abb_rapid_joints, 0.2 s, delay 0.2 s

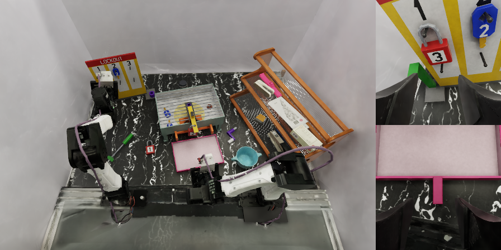R joints 95 87 42 -35 57 78, 100 -45 55, 82 17 -54, 20 -98 0, 62. L joints 12 97 51 40 -6 15, 489 431 193, 95 30 -9, 26 -92 -27, 59. Camera -192 2 962, 51 2 -86, 1 -100 -2
T_ROB_R: MoveAbsJ [94.9,87.1,42.0,-34.8,56.6,78.4], vmax, fine, tool0;
T_ROB_R: g_MoveTo 61.5;
T_ROB_L: MoveAbsJ [11.5,96.8,51.1,40.2,-5.8,15.3], vmax, fine, tool0;
T_ROB_L: g_MoveTo 59.3;

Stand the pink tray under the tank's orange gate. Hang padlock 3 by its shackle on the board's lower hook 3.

T_ROB_R: g_MoveTo 61.9;
T_ROB_L: MoveAbsJ [14.6,98.6,47.8,46.1,0.0,0.0], vmax, fine, tool0;
T_ROB_L: g_MoveTo 60.4;
